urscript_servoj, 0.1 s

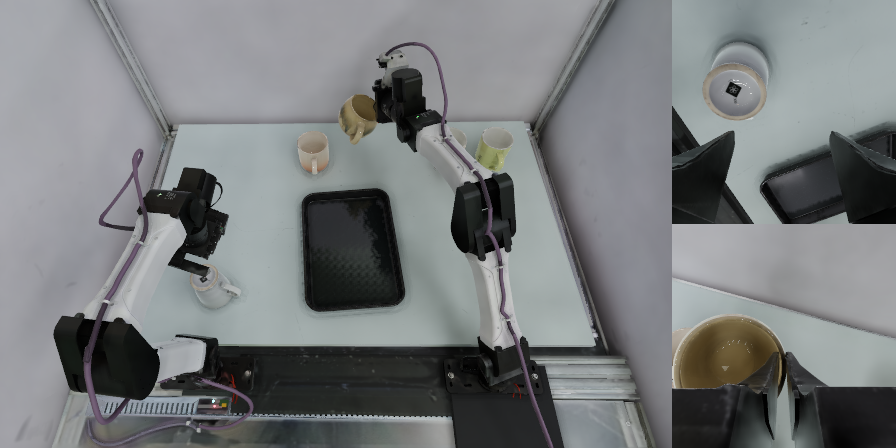R joints 20 135 123 -10 0 4, 630 -74 206, 87 32 -37, 32 -95 -6, 7. L joints -6 71 62 -69 -19 -82, 231 303 160, 23 29 -93, 96 -24 16, 85. Camera -178 4 947, 52 3 -86, 2 -100 -2
servoj([0.3510, 2.3546, 2.1402, -0.1670, 0.0013, 0.0661]) # right
rq_move(235) # right
servoj([-0.1119, 1.2373, 1.0752, -1.2127, -0.3354, -1.4281]) # left
rq_move(3) # left

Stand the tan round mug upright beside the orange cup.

servoj([0.4375, 2.5099, 2.2510, -0.2673, 0.2330, -0.2282]) # right
rq_move(255) # right
servoj([-0.0548, 1.2322, 0.9896, -1.2750, -0.3864, -1.3537]) # left
rq_move(1) # left
